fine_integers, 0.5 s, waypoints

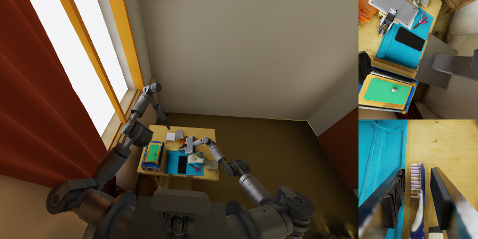R 599 28 24, 5 72 -69, 100 0 7, 24. L 571 138 418, -28 -45 -85, -81 -35 46, 96. Camera -103 4 1277, 65 4 -76, 8 -100 1
59897,2753,2397,-17389,-17979,-8121,2362,57084,13831,41818,22092,-13313,-96,9568

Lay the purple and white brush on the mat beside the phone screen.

59902,2704,1818,-17372,-17980,-8117,1780,57075,13825,41806,22095,-13317,-106,9600
